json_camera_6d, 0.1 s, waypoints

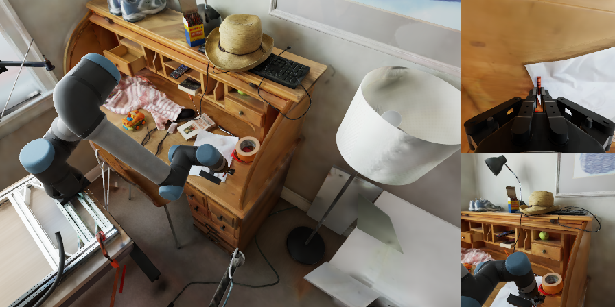R -23 77 1197, 21 26 94, -87 -39 31, 6. Camera 1024, 0 -61 -79
{"arm": {"position": [-0.023, 0.077, 1.197], "rotation": [-0.448, 0.882, -0.144, -0.868, -0.390, 0.306], "gripper": 0.006}}

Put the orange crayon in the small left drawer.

{"arm": {"position": [-0.018, 0.055, 1.163], "rotation": [-0.457, 0.879, -0.139, -0.862, -0.399, 0.312], "gripper": 0.000}}
